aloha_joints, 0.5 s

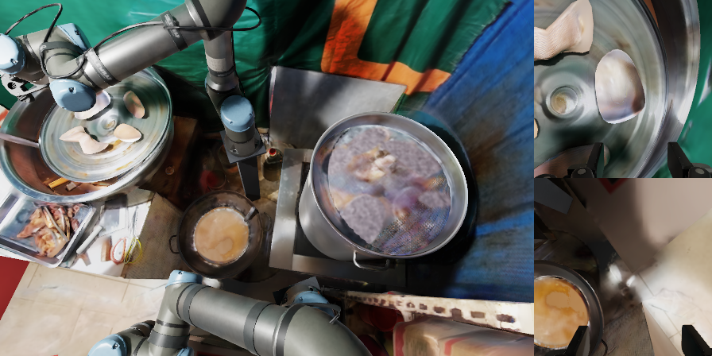R joints 240 -88 127 -130 -92 -146, -428 -242 832, 1 0 -100, -90 -43 -1, 76. L joints 97 -86 -103 -79 59 -11, -498 555 1064, -12 52 -85, -27 80 53, 56. Camera -84 -218 1749, 12 34 -93, 94 -33 0
[1.693, -1.501, -1.793, -1.383, 1.024, -0.196, 0.64, 4.192, -1.530, 2.221, -2.270, -1.600, -2.545, 0.87]

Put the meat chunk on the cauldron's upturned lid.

done
